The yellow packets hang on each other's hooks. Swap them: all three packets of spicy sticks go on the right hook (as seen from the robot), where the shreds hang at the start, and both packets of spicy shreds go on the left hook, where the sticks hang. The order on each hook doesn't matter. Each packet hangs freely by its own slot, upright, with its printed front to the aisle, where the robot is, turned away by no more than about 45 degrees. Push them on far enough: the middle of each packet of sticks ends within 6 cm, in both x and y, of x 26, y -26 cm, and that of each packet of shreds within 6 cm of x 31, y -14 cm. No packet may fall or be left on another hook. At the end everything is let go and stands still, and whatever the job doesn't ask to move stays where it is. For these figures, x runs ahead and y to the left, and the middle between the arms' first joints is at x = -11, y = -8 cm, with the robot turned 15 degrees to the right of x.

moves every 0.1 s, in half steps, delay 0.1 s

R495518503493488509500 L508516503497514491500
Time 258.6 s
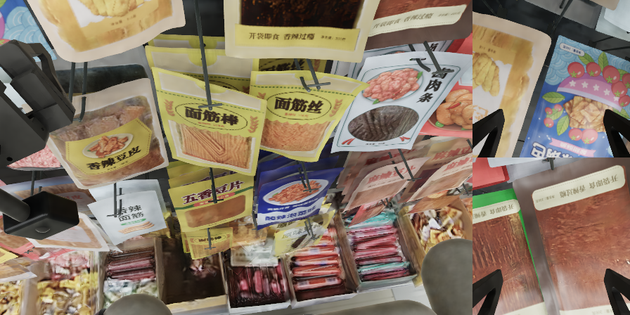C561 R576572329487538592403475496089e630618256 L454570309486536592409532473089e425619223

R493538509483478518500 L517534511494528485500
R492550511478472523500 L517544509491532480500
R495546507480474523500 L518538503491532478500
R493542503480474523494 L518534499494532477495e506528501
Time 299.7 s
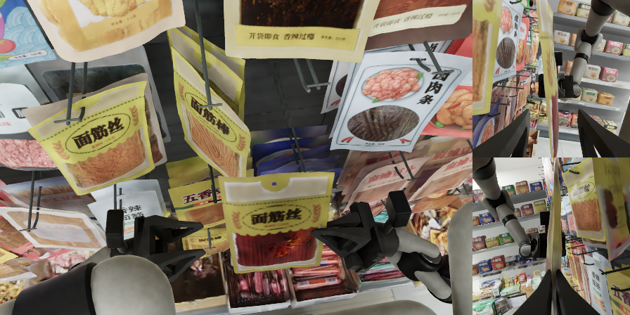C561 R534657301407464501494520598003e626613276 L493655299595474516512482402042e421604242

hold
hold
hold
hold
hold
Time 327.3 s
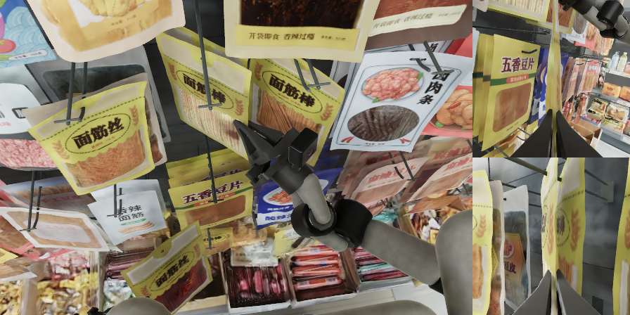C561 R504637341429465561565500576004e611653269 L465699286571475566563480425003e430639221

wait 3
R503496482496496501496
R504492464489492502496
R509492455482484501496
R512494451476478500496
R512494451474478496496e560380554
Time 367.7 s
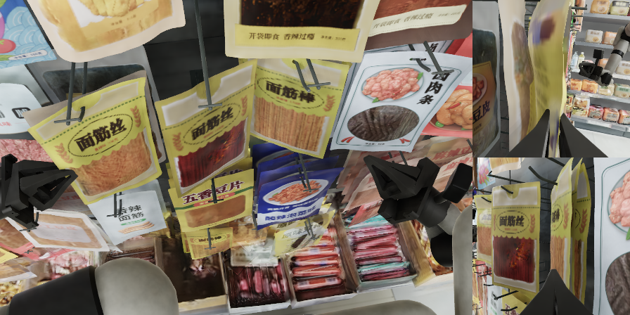C561 R555641326421464550554500584000e628599274 L447636320593483533532488406007e421588240

L500498500500500498494
L500498500500500500494
L500500498500500500495
hold
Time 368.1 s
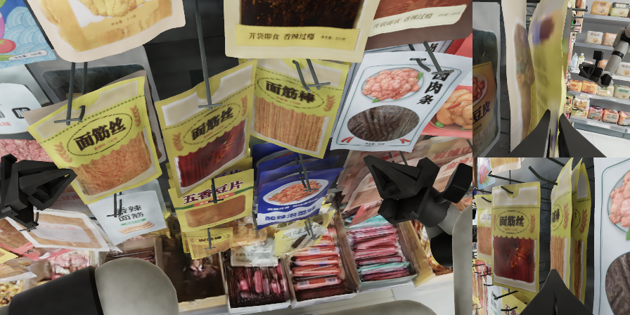C561 R555641326421464550554500584000e628599274 L447636320593482534532487406006e422587239

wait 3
L506496491489500494495
L509490481476502488495
L512488474470502485495
L508486475472502485495
L510488475472502485495
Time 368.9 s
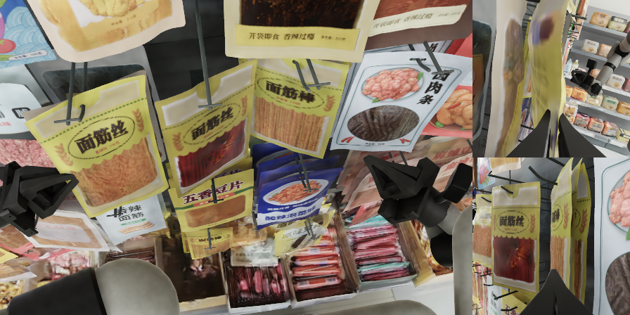C561 R555641326421464550554500584000e628599274 L449635317592480535528470409006e423583237

L510488475472502485495
L512486474472502485495
L510488473470500485495
L508490475478500488495
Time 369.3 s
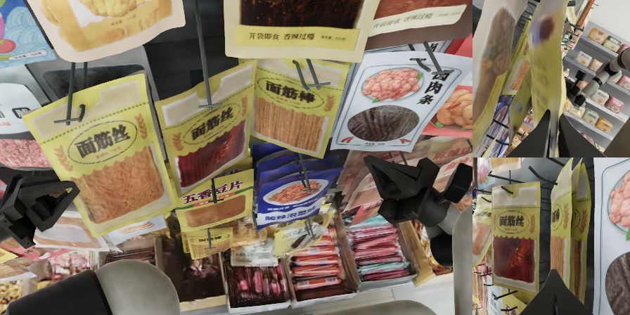C561 R555641326421464550554500584000e628599274 L451632311590478538522447418006e425577233

L506490477483500491495
L506490477485500492495
L508490477485500492495
L508490477489500494495
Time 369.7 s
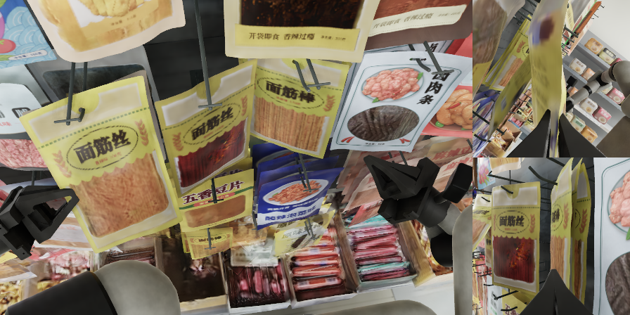C561 R555641326421464550554500584000e628599274 L452630307588477541518437424006e428572230

L506488477492500497495
L506488475
L506490475496500497495
L507494471
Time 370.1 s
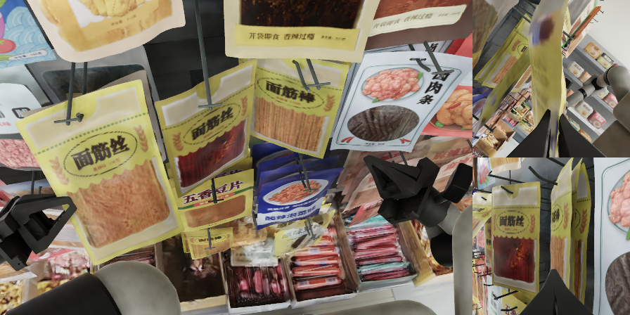C561 R555641326421464550554500584000e628599274 L453628304588477542518434427006e430569227

L507496467
L510500451
L512506435
L513534431503498507495
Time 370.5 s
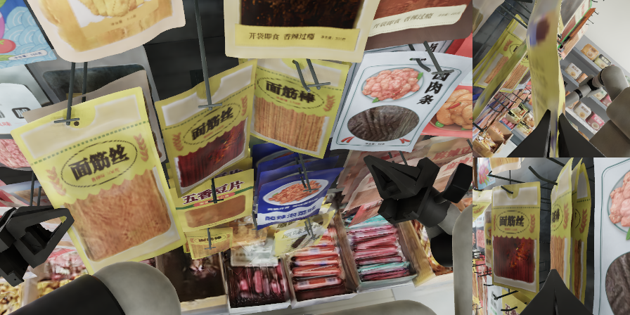C561 R555641326421464550554500584000e628599274 L455626297587475543517434427005e432566225

L508544451516494515495
L500530474510496512495
L534526487504506503495
L557528497507510505495
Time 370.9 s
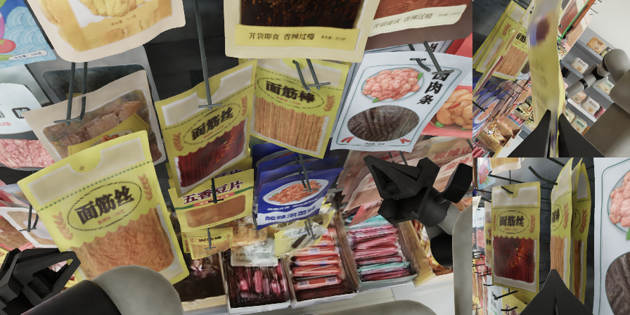C561 R555641326421464550554500584000e628599274 L456633288587478545524440424005e433567222

L553528496504508503495
L559520497500510498495
L566516504500512500495
L580514505499516496495
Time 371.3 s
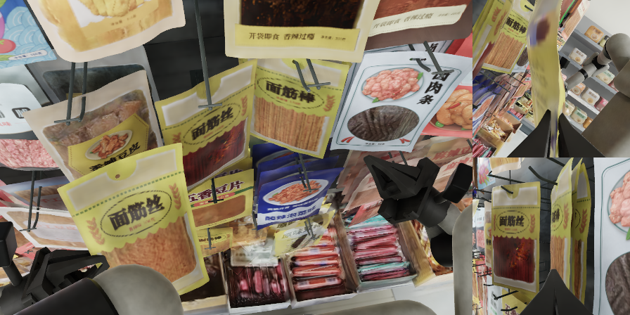C561 R555641326421464550554500584000e628599274 L468638288590480538520442421005e431571224

L550508502498510498495
L546492503493506495495
L559480509489506494495
L573470512487508492495
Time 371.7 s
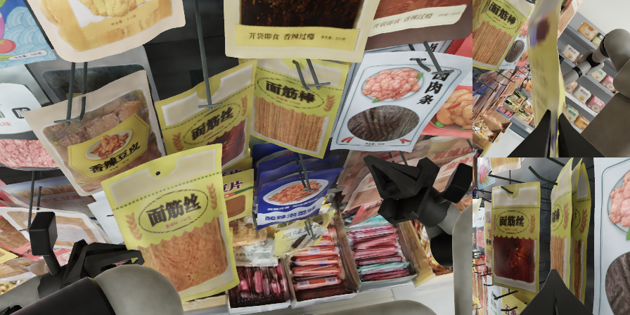C561 R555641326421464550554500584000e628599274 L480637290592478533513438422005e430572225

L541482507492504497495
L545474507486504496495
L565460512477504492495
L564442518480504489495
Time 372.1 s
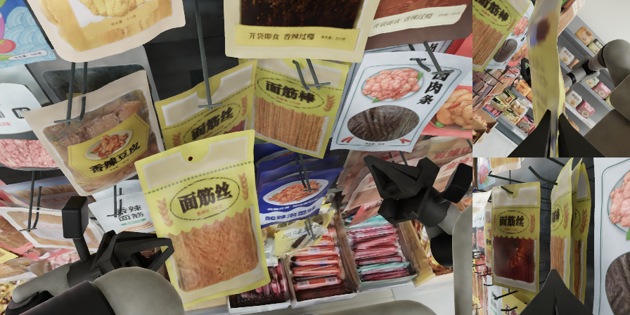C561 R555641326421464550554500584000e628599274 L489632292592478533509431429005e431570223

L535448520479498491495
L509472522488496496495
L501488516
L498500516
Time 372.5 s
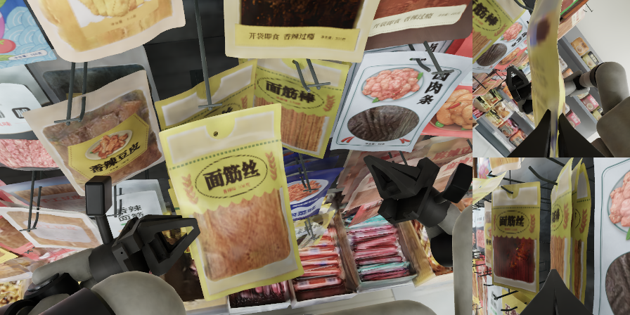C561 R555641326421464550554500584000e628599274 L495624295590476536505423437005e434567220

L499500516e494514499
L499500516e494516497
L500500510
L501498504
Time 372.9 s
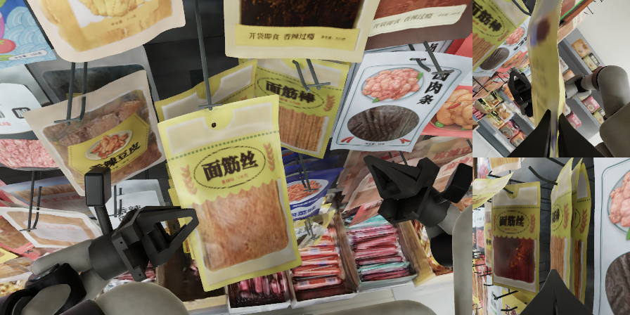C561 R555641326421464550554500584000e628599274 L495624298590476536505423436005e433569220

hold
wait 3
L498502510498500498495
L499500518501498496495
L500500514
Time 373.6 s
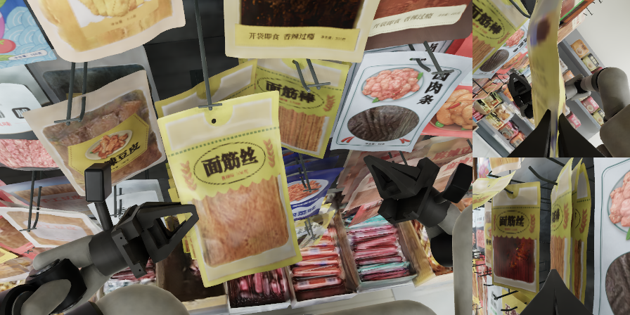C561 R555641326421464550554500584000e628599274 L495624299590475536504423437005e433569221

L500498512503500496495
L496500515503498496495
L498500516
L498500514
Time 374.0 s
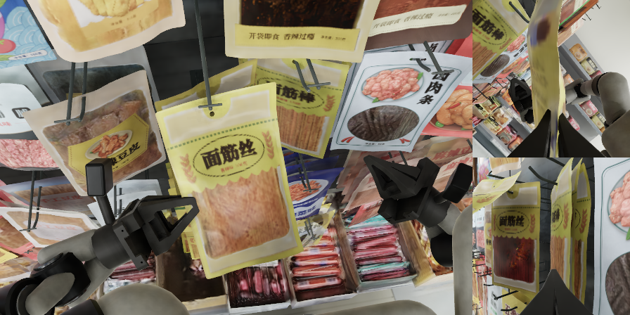C561 R555641326421464550554500584000e628599274 L495624302589473537503423436005e431571223

L498500516
L498500510
L499500504
hold
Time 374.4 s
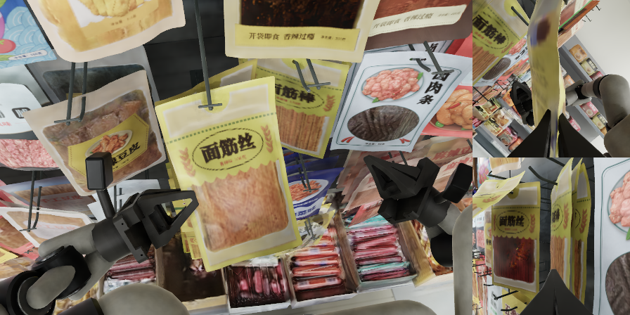C561 R555641326421464550554500584000e628599274 L494623304589472537503423436005e430572225

hold
L497498508504502499495
L494498515507502495495
L495498517505500497495
L498500516
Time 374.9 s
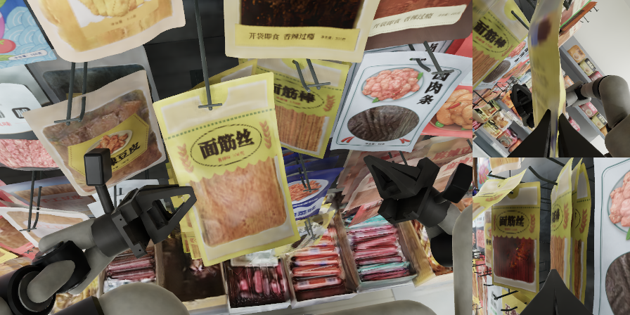C561 R555641326421464550554500584000e628599274 L494623306589470536501425434005e429573226

L495502517504500501495
L495504519
L498506516506500503495
L498506514508500503495
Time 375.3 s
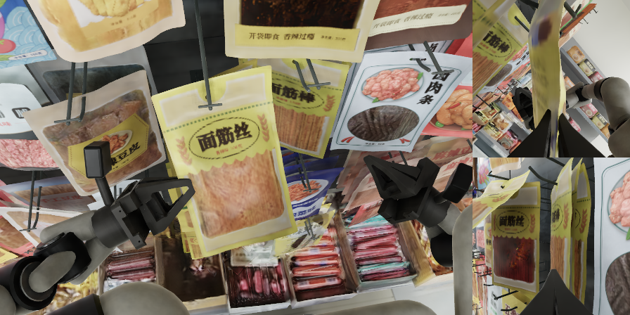C561 R555641326421464550554500584000e628599274 L493624309589470535501426433005e428575229

L498508510508502503495
L498508510508502503495
L498508510508500503495
L498508510508500503495
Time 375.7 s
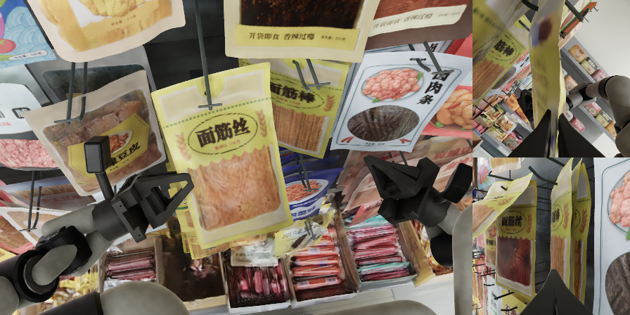C561 R555641326421464550554500584000e628599274 L492625311589469534502429430005e426577232

L497504506
hold
hold
hold
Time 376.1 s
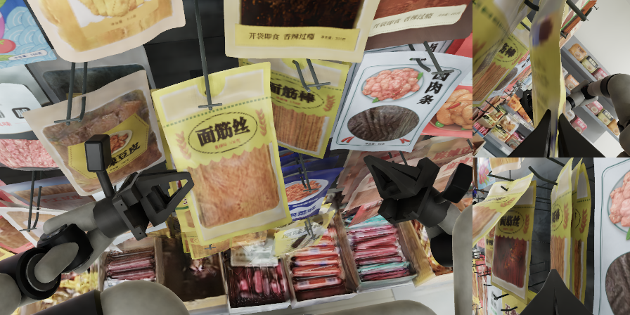C561 R555641326421464550554500584000e628599274 L492626312589469534503430429005e426578233

hold
hold
hold
hold
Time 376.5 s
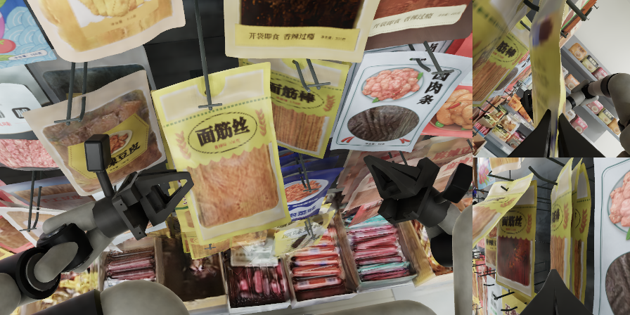C561 R555641326421464550554500584000e628599274 L492626312589470533503430428005e426578233

hold
hold
L500508510513494508495
L499516520526488514495
L500520524530486517495
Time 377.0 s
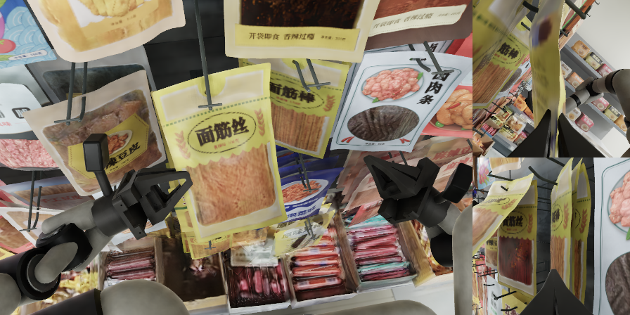C561 R555641326421464550554500584000e628599274 L491627313590471534508436423005e426579234

L502520523528486515495
L502520523528486515495
L502520523528486515495
L498516524528488517495
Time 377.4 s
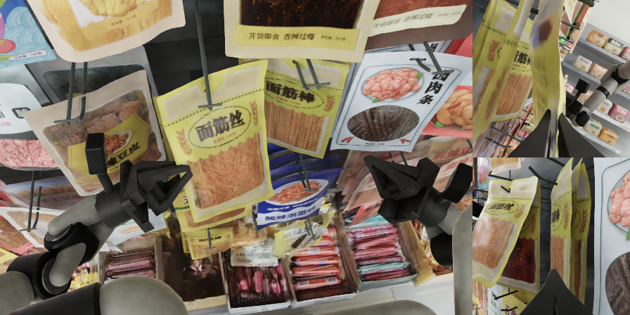C561 R555641326421464550554500584000e628599274 L491631319589474538524457413005e424584238

L494514525527490520495
R477486515500508500500 L492510527527492520495
R455474529500514500500 L492510527527492520495
R464474523502510502500e504508499 L498506516516494513495
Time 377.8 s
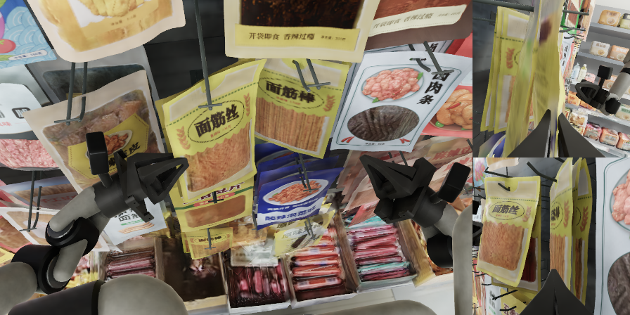C561 R552640327423466553556500583000e628599274 L488633324589480540536480409005e423588242

R464474525502510502500e506514499 L498506516517494511495
R457486526496514497500 L494508523524492516495
R467486517498510500500 L495506519516494513495
R482492523498508502500 L501502506504498503508e496510499
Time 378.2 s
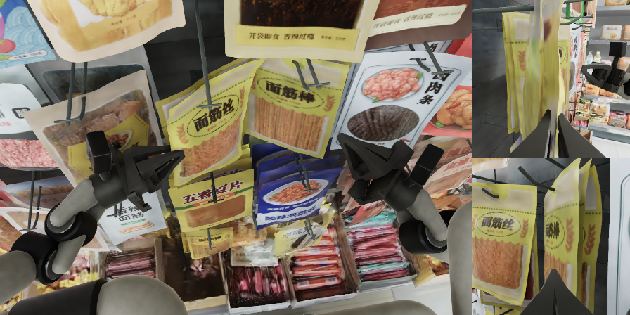C561 R543633333427463557562499579000e629602275 L487635328589483542542497409005e423590245

R486508534494508499500 L504500499e497508495
R488500537498506500500 L505504497498500500514
R491494531 L503506494498500500507
R494496527 L499504494498500500510
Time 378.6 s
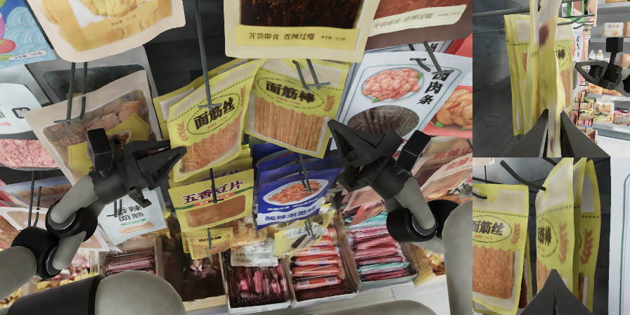C561 R541633339429465561565501576000e629606275 L487635329589483542542500409014e422592245

R494500523 L495504493498498500506
R493498521 L476502486498492500500
R494498523 L463500480498488500500
R502496512 L453504474498486500500
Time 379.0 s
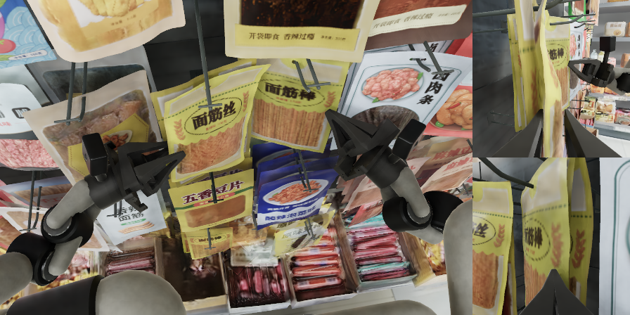C561 R540634343429465561565501576000e629608276 L484635327588484544545500411018e423590244

R512498502 L453504474500486498500
R527500484 L460512457501490496514
R539502472 L462522443501494496514
R531504472 L471524453498496498508
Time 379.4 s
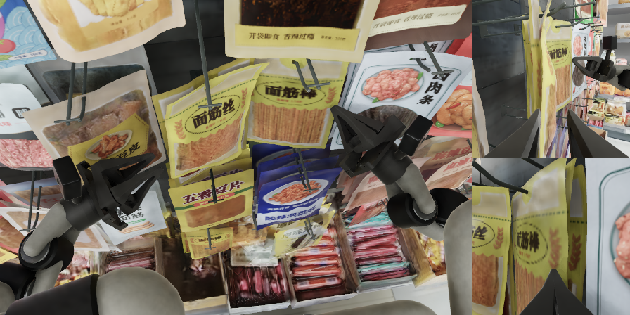C561 R544632343429464561566499576000e629606276 L476636320584481550551500414027e423588239

R529506472498498500514 L471522455498496498514
R534500467500498502506 L464524446501494496513
R527504470 L465526452498494498508
R523514467498494498516 L483518477
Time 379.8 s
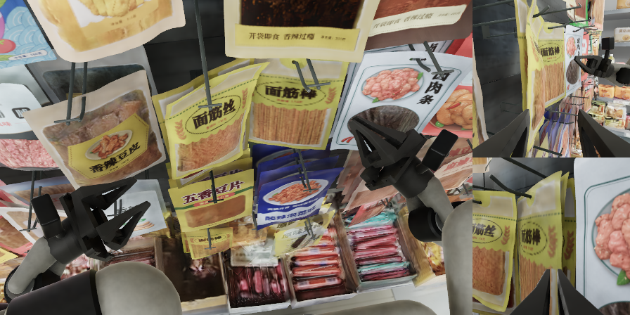C561 R551633336429464560565500576002e630600273 L469640309582479553554499416043e423588237

R522516465500490500521 L494504497
R522520465498488498512
R511514480498492500500
R511510483498496500523
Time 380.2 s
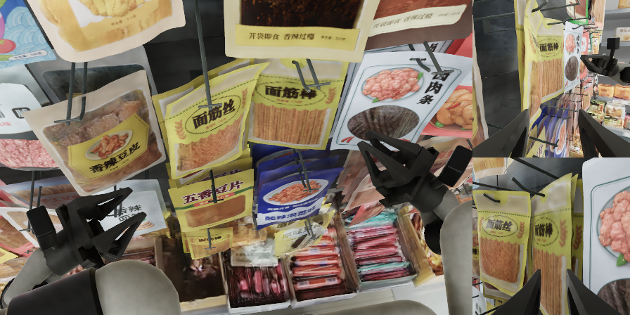C561 R554635331425464555560499580022e630597272 L469641308582479553554499416044e423588237

R511510481500494500523
R511512481500494500512
R510510485498496500500
R508508485498496500500
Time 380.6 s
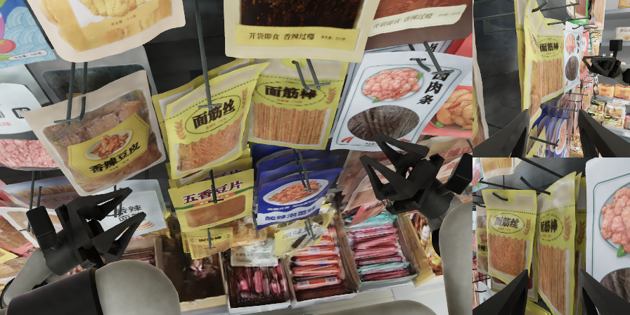C561 R556637328423464553557499582043e630597272 L469641308582479553554499416044e423588237

R510508487500496500500
R510510487500496500500
R508508487
R503504492
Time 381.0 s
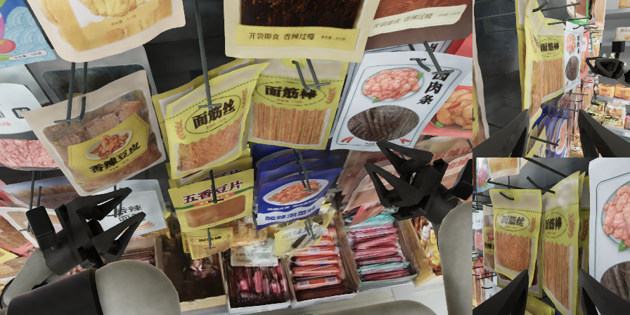C561 R557638325422464551555499584043e630597271 L469641308582479553554499416044e423588237

R503504496
R502502498
hold
hold
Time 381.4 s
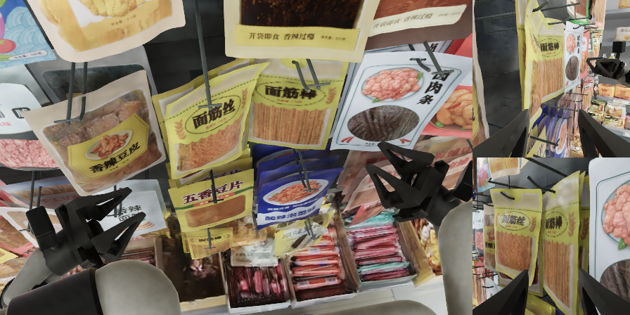C561 R557638325422464551554499584043e630597271 L469641308582479553554499416044e423588237

hold
hold
hold
hold
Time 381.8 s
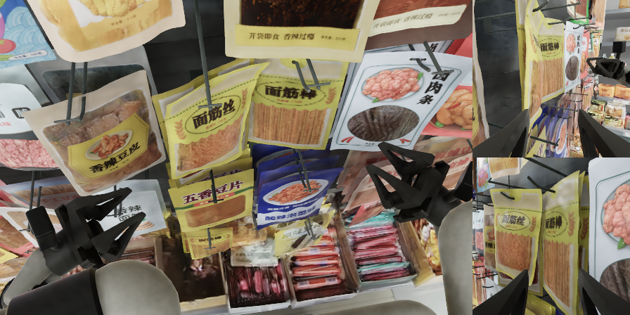C561 R558638325422464551555499584043e630597271 L469641308582479553554499416044e423588237

hold
hold
hold
hold
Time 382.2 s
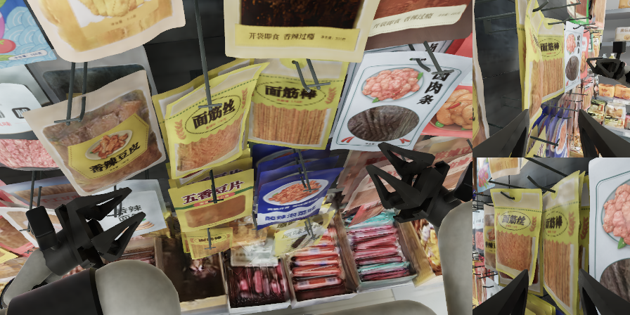C561 R558638325422464551554499584043e630597271 L469641308582479553554499416044e423588237

done
